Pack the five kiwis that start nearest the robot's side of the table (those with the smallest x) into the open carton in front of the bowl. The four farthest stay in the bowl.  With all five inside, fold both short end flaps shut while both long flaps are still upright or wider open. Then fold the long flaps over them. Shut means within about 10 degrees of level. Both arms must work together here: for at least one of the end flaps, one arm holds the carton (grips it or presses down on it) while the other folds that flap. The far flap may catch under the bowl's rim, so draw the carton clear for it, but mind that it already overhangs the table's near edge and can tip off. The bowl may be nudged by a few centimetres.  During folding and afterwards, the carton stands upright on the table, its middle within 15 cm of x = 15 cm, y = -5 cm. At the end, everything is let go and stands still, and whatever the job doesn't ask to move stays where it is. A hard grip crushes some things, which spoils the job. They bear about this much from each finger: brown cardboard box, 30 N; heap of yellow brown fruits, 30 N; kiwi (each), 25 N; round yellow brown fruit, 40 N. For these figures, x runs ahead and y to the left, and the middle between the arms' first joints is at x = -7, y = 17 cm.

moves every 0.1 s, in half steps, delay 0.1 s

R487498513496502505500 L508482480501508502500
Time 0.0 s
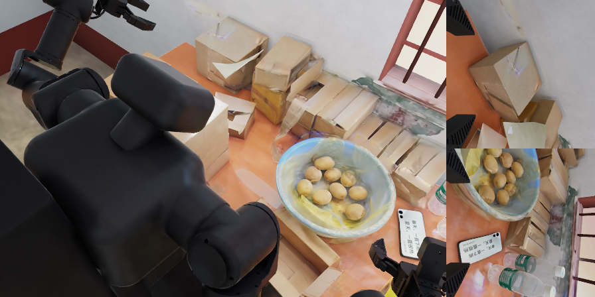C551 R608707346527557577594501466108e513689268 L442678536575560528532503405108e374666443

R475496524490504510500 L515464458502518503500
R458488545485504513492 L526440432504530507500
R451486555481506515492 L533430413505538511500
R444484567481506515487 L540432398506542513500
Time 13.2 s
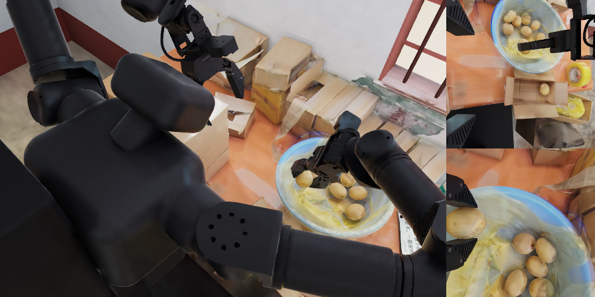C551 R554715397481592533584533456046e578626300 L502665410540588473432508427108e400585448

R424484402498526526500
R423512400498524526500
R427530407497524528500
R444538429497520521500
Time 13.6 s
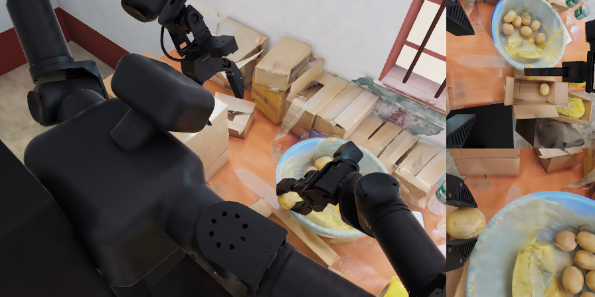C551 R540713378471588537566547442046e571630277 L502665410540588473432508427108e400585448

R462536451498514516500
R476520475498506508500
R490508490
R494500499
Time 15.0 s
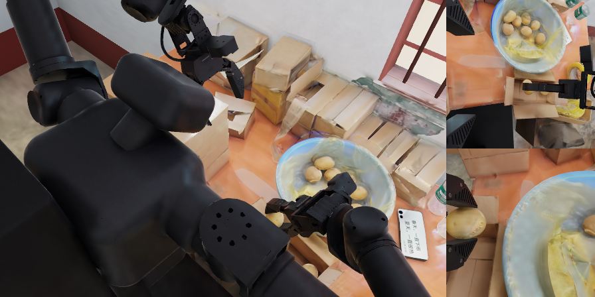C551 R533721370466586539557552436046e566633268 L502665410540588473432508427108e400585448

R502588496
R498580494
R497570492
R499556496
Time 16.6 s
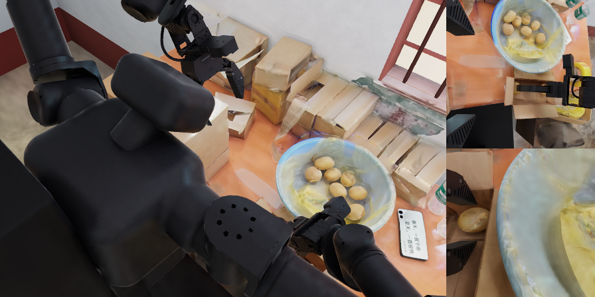C551 R534738366465586538555551434054e568635272 L502665410540588473432508427108e400585448

R535384537502504492500
R550388563498508487500
R565426592499508484505
R577466610499508484505
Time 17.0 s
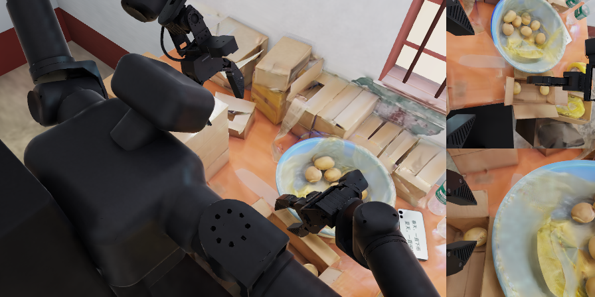C551 R541717373471588537554547430055e567632271 L502665410540588473432508427108e400585448

R582494614495508486506
R582502614495508486500e542506612
R575518604495508486505e529520603
R564534597496510491500
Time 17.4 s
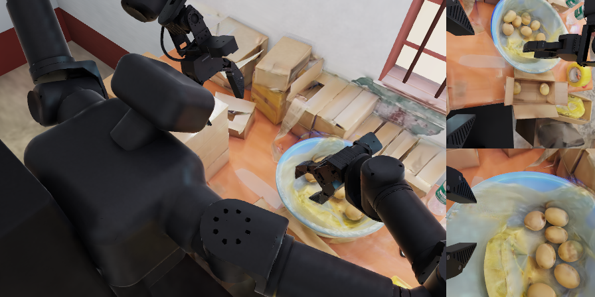C551 R558716395483592536555539426061e577630292 L502665410540588473432508427108e400585448

R559548583494508492500
R559552580496508491500
R545546563497506492500
R533538545496504493500e497526556
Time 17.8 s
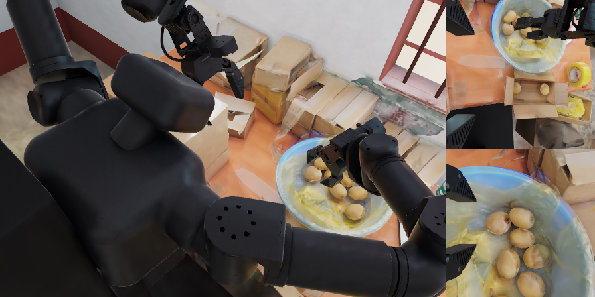C551 R569724412491593534552534422064e579634310 L502665410540588473432508427108e400585448

R519518524e496520527
R504506509
hold
hold
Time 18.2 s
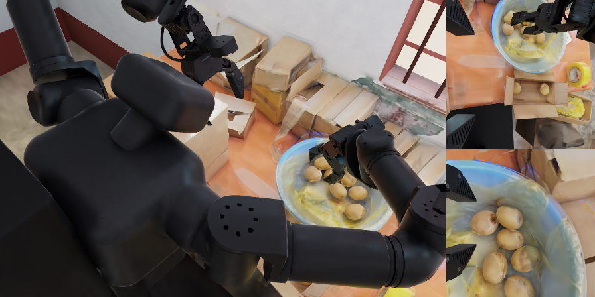C551 R572728416493594533552531421064e579637317 L502665410540588473432508427108e400585448

hold
R502498503
hold
hold
hold
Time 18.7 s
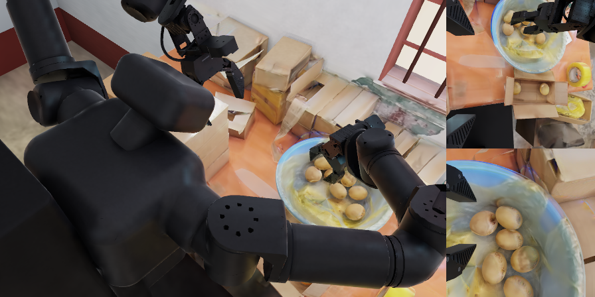C551 R573728416493594533552531421064e579637317 L502665410540588473432508427108e400585448

hold
R500524510503502501500
R496550519
R492566517
R492564517
R495558518
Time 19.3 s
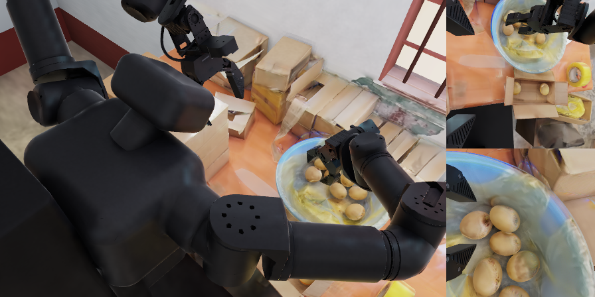C551 R572737420493594534552533421064e578641321 L502665410540588473432508427108e400585448

R496554515
R497534507500500500494e492526513
R499514498500500500494e497516499
R500502500500502500488
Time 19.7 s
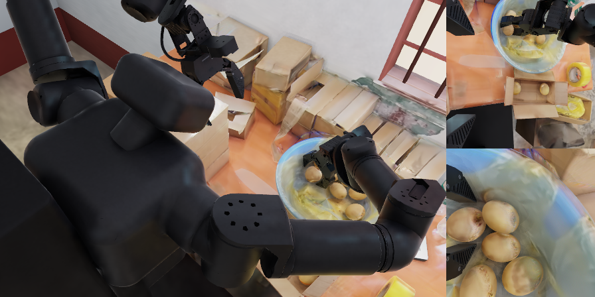C551 R571745423493594534552533421061e576645326 L502665410540588473432508427108e400585448

R502500499500500500488
R500500500500500500488
R500500500500500500488
R500500500500500500490
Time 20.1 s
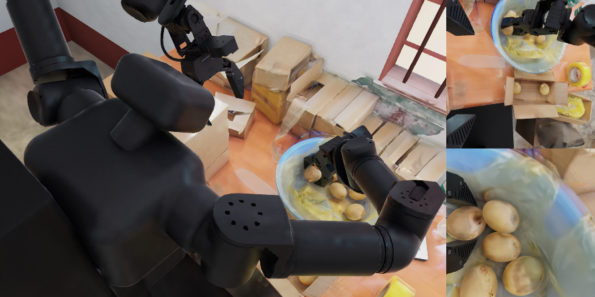C551 R571745423493594534552533421050e576646326 L502665410540588473432508427108e400585448

R500500500500500500494
R502474492498500501494
R503450486498500501494
R497424478500498500504
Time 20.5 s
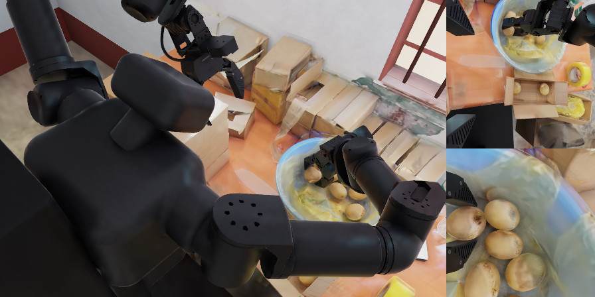C551 R571743421493594533551532420050e577644324 L502665410540588473432508427108e400585448

R487412470
R467408452502494503500
R453406438504492507500e505480415
R444414424503492508500e499486406
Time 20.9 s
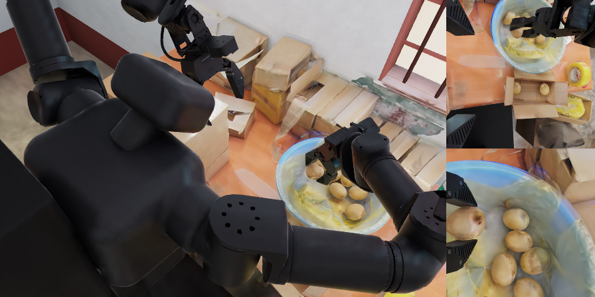C551 R567727412491594532553532421050e578638312 L502665410540588473432508427108e400585448

R439424421503492508500
R434444410500490507500
R436456403502490506500
R435476397502490506500
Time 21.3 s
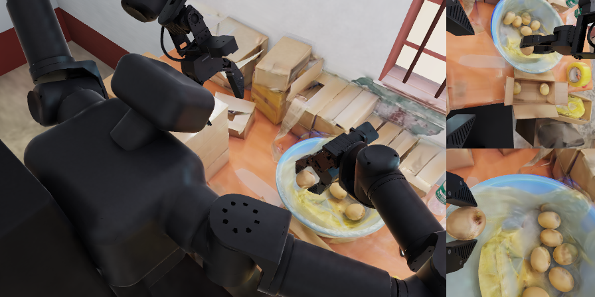C551 R555713395484593532555535425050e577635293 L502665410540588473432508427108e400585448

R433490394502492506500
R434506395500492507500
R435516397497492507500
R442524404499492506500
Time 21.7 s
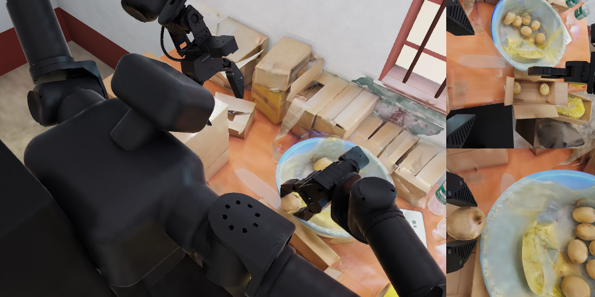C551 R542712374478592532558538428050e569632274 L502665410540588473432508427108e400585448

R444530410500492507500
R456528428499496506500
R464522447498498504500e473476467
R478510471e489480488
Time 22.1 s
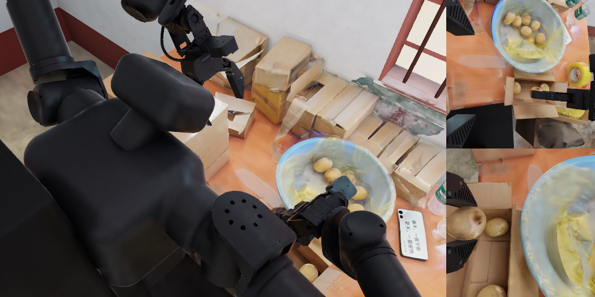C551 R533717359474591531560541431050e560629261 L502665410540588473432508427108e400585448

R490504485
R496500498
hold
hold
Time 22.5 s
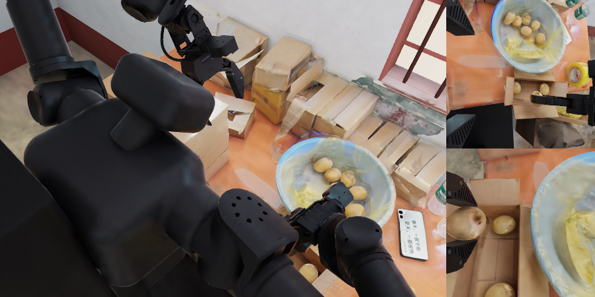C551 R531718356473591530560540431050e559628260 L502665410540588473432508427108e400585448

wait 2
R500514500499490496500
R500528500498482489500
R499546498494476485500
R496556498492470481500
R493566497494478487500
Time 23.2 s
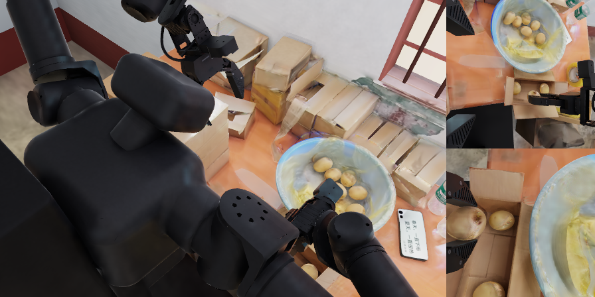C551 R532725356479594525573532440050e563631265 L502665410540588473432508427108e400585448

R494570499496486493500
R496566493496494498500
R495558496
R497548495
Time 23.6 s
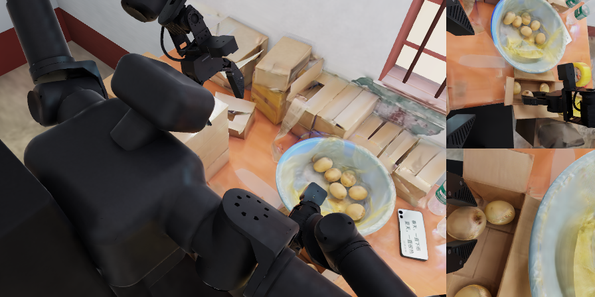C551 R531737356482596522580527446050e568637272 L502665410540588473432508427108e400585448

R498542497
R501524497498502501514
R501510497500502500509
R502502499500500500506
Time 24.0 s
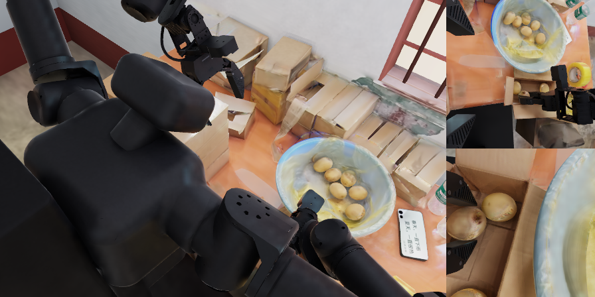C551 R531744356482596521579527446055e569639274 L502665410540588473432508427108e400585448

R499502496
hold
hold
hold
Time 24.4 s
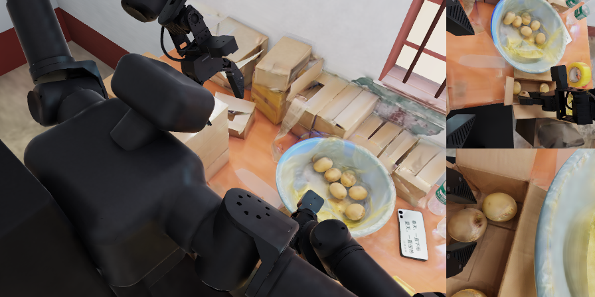C551 R531744356481596521579527446058e568639274 L502665410540588473432508427108e400585448

R507476496
R513450491499502498500
R518418498
R516400502
R538414520503520498500
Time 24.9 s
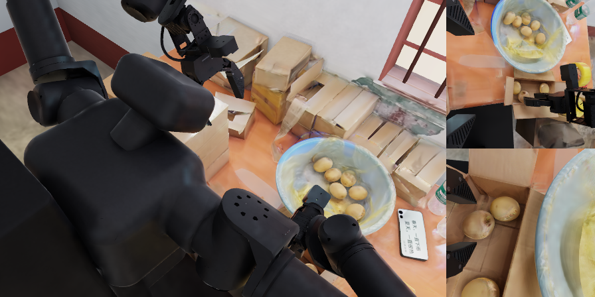C551 R532733353481596519579527444058e566634270 L502665410540588473432508427108e400585448

R559436533501540497500
R570454535499546498500
R573460540499548498500
R580470540499550498500
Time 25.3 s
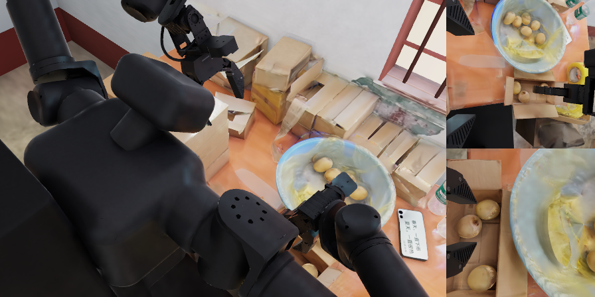C551 R543720359487596523560526425058e565631267 L502665410540588473432508427108e400585448

R577476542499548498500
R577486539499548498506
R577492542500548500506
R579498541498548501506
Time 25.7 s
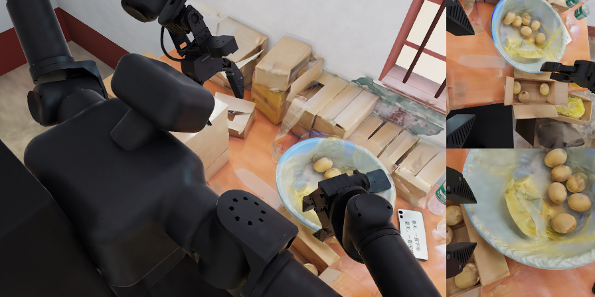C551 R559717367496597525529525408060e567632270 L502665410540588473432508427108e400585448

R580500543497546499500
R577504542497548499500
R574510542500548500500
R570520539500548500500e519544553
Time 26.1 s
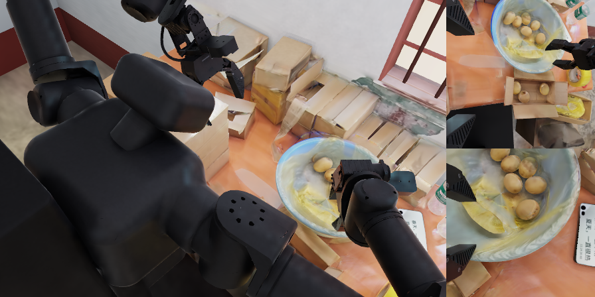C551 R576718375505597523494523403065e571635279 L502665410540588473432508427108e400585448

R569528538497548499500e516552559
R560542534497546502500
R560544534497546502500
R547534526498536501505
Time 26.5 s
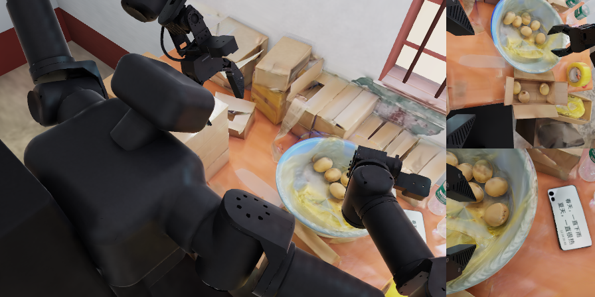C551 R591723382512598518461522411065e575643290 L502665410540588473432508427108e400585448

R533528521498526501505
R517516510498514501500
R502506503e496514505
Re496510498
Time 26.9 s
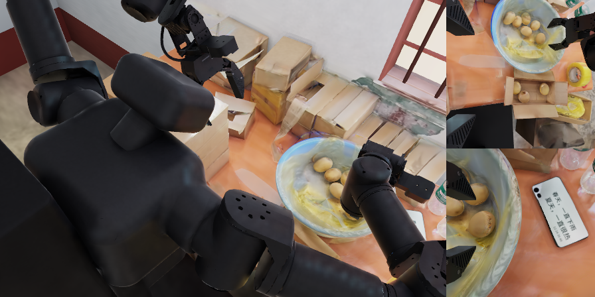C551 R597728385515598515447521418069e576648298 L502665410540588473432508427108e400585448

hold
hold
hold
R500526507500498500500
R502554513503496501500
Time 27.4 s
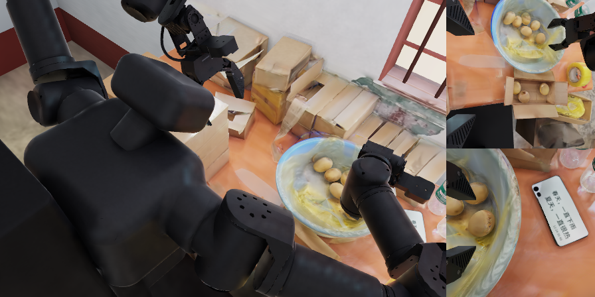C551 R597728386515598515447521418069e575649298 L502665410540588473432508427108e400585448

R500568510
R501568504
R502562506e488540518
R503556505e487540516
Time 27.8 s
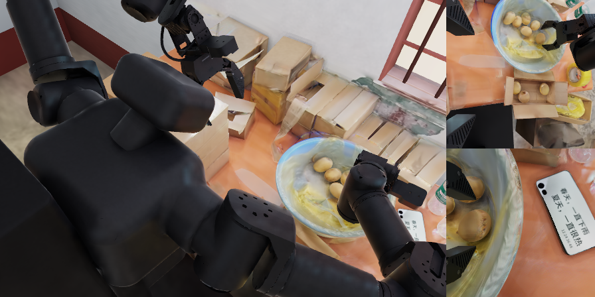C551 R598740389514598517448522417069e574654301 L502665410540588473432508427108e400585448

R501534502498502501494
R500512500498502501494
R500500500500500500488
R502498499500500500488
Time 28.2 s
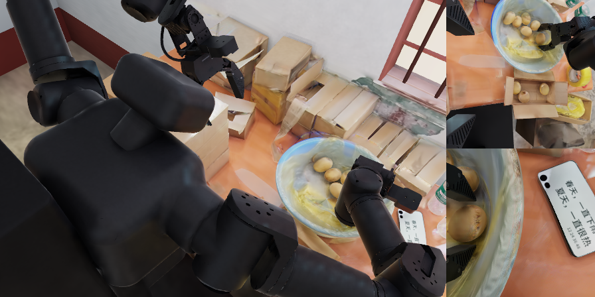C551 R598746389514598516448521417064e573658303 L502665410540588473432508427108e400585448

R500498500500500500488
R500498500500500500488
R500500500500500500488
R500500500500500500490
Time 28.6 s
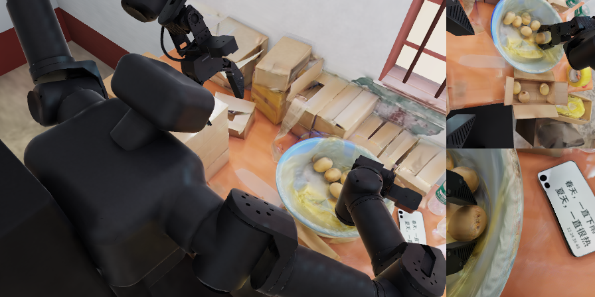C551 R598746389514598516448520417053e573658303 L502665410540588473432508427108e400585448

R500500500500500500494
R499474496500500500494
R499450491502500499494
R493424490501496497504
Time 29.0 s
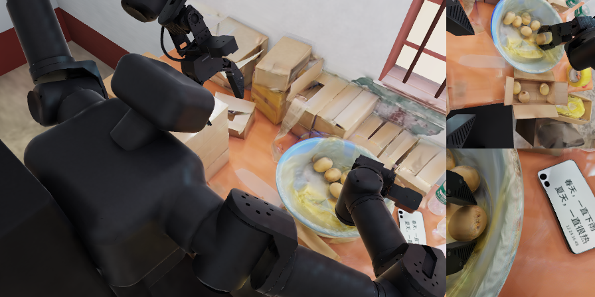C551 R597743388513598515448520417053e573657301 L502665410540588473432508427108e400585448

R483412485499490498500
R468400478497474499500
R458394466494462502500
R444406453493456500500
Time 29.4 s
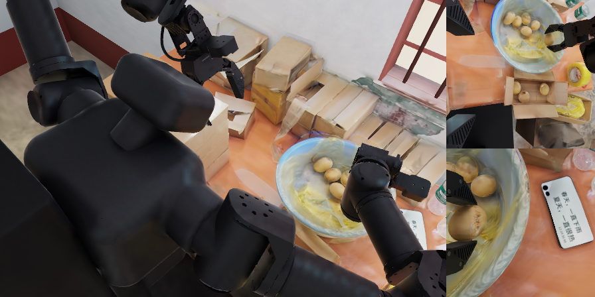C551 R592726383511598514459517410053e574649294 L502665410540588473432508427108e400585448

R437418446493454500500
R422448435491454501500
R418468430493456500500
R407492420491456501500
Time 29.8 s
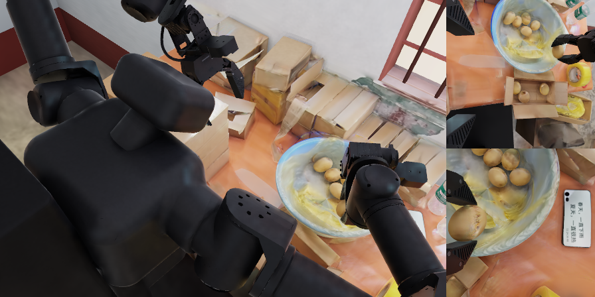C551 R577712371506599511491511401053e572638281 L502665410540588473432508427108e400585448

R403504418489456502500
R407514420489458502500
R415518427492460503500
R421526430491464504500
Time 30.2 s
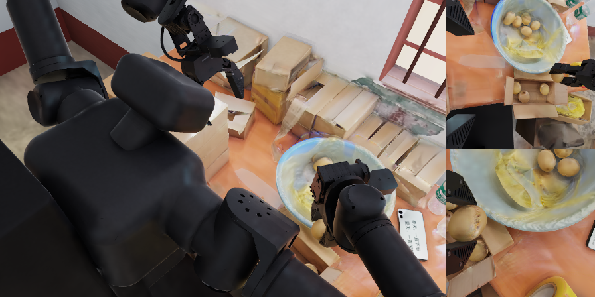C551 R559713356503600506522506403053e567631270 L502665410540588473432508427108e400585448

R423530434489466502500
R438526448492472503500
R450522459495480503500e493480490
R477512477498490501500e498484497
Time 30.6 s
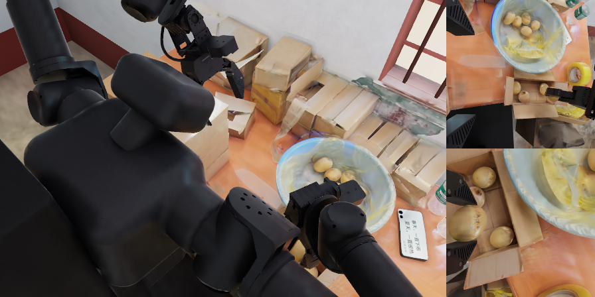C551 R546718344501600502543501410053e564628265 L502665410540588473432508427108e400585448

R487506487
hold
hold
hold
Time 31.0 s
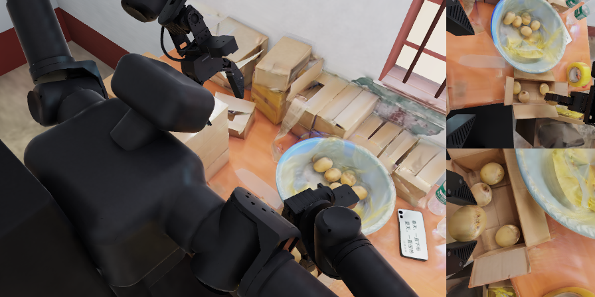C551 R543719342500600501546501411053e564627265 L502665410540588473432508427108e400585448

hold
R502522499
R502544499498502501500
R500568493
R498580494
R497572492
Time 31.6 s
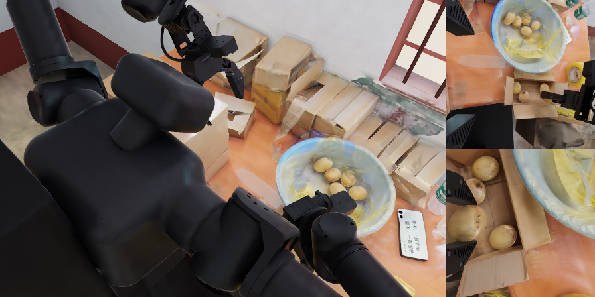C551 R544729343501600501546501411053e565631267 L502665410540588473432508427108e400585448

R496562493
R497550495
R497542495
R498524497498500501514
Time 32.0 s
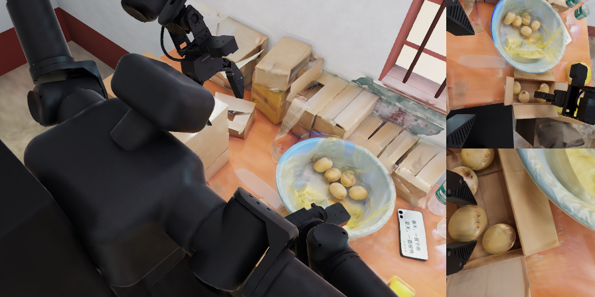C551 R544740342500600501545501411053e566637269 L502665410540588473432508427108e400585448

R498510497498500501509
R499502498499500498506
hold
hold
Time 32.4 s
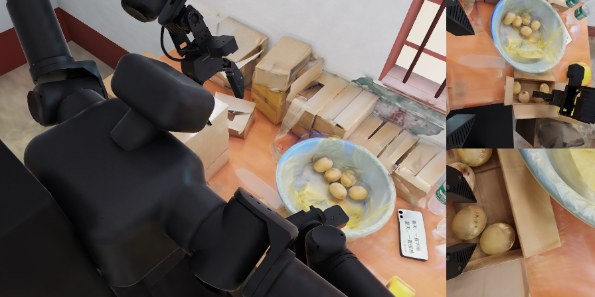C551 R544742342501600500545500411062e566638270 L502665410540588473432508427108e400585448

hold
hold
R500476500
R500452500499500503500
R511422509
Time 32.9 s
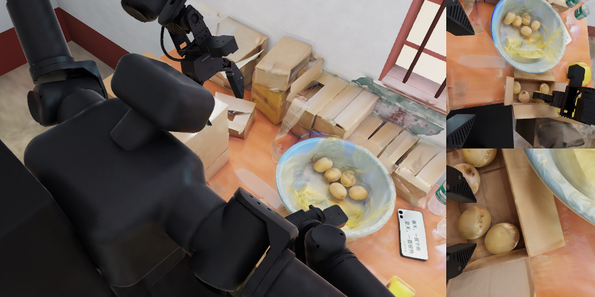C551 R543739341499600499545500411062e566637270 L502665410540588473432508427108e400585448

R517406515
R544414550511506498500
R568428582517512500500
R586448599517514500500
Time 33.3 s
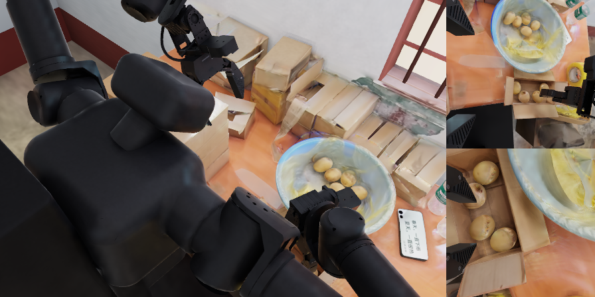C551 R546723347496600502543503410062e566631268 L502665410540588473432508427108e400585448

R587460603517514500500
R585476604517514503500
R587488603517514503500
R584500602517514503505
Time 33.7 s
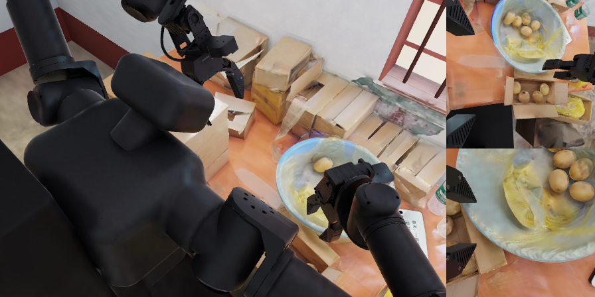C551 R563717366494599514534515407062e570637276 L502665410540588473432508427108e400585448

R581506602517514503505e516564562
R577520595514512503505e509566564
R567534585513512505500
R562542577511512505500
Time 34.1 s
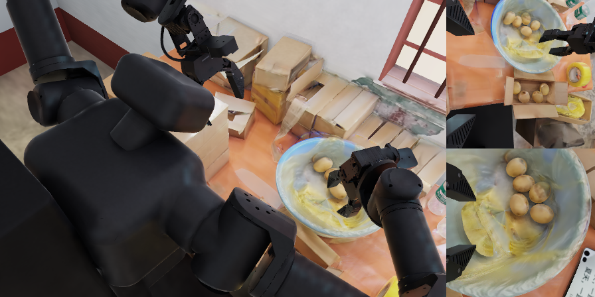C551 R578720386493597525526526407066e573648288 L502665410540588473432508427108e400585448

R561542572512512504500
R547536558509510503500
R539526539506508501500
R520512523
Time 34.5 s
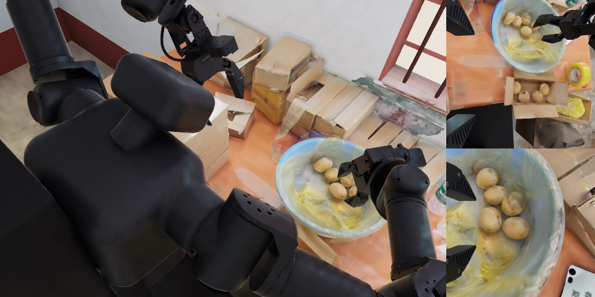C551 R588728399493594532518533407067e573655298 L502665410540588473432508427108e400585448

R509502506e497510507
R504498502
hold
R503500498
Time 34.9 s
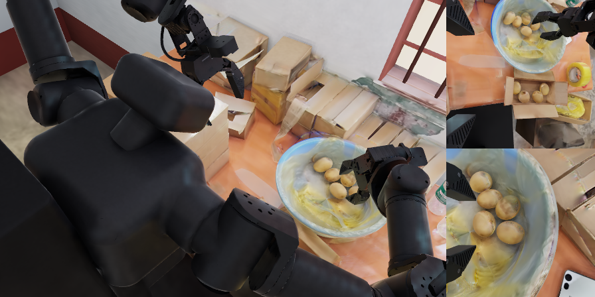C551 R590729401493594534517534408067e573657300 L502665410540588473432508427108e400585448

R503500498
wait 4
R501526509
R500550517
R490564521
R490562521
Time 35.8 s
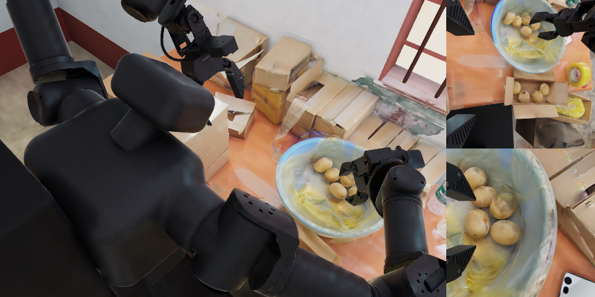C551 R591735404494594534517534408067e572660303 L502665410540588473432508427108e400585448

R491556518
R490552517
R492530510498498501494
R495510503498498501494
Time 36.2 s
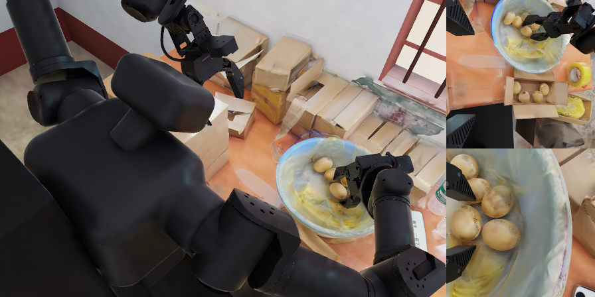C551 R589745407493594533517534408067e570664308 L502665410540588473432508427108e400585448

R499500503500500500488
R499498503502500499488
R499498503500500500488
R498500501501498502488
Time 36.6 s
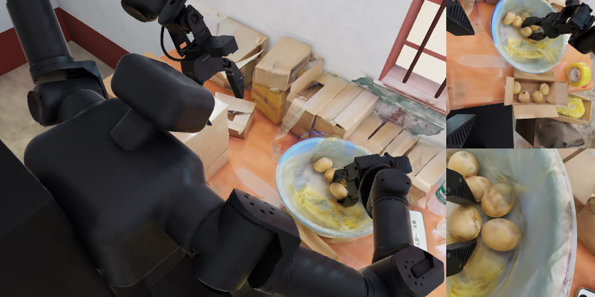C551 R589746407493594533517534407055e570664309 L502665410540588473432508427108e400585448

R498500501501500502490
R498500501500500500491
R498500501500500500494
R500500500500500500494
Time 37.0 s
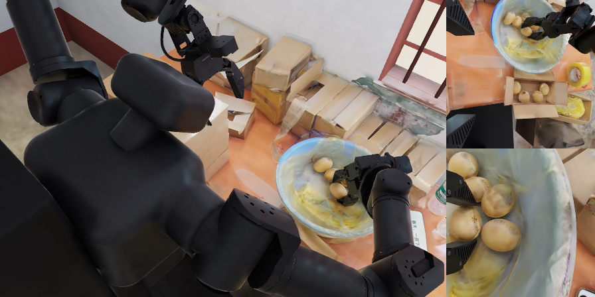C551 R589746407493594533517534408052e570664309 L502665410540588473432508427108e400585448

R500500500500500500504
R498474494
R499450488
R494426477501496497500
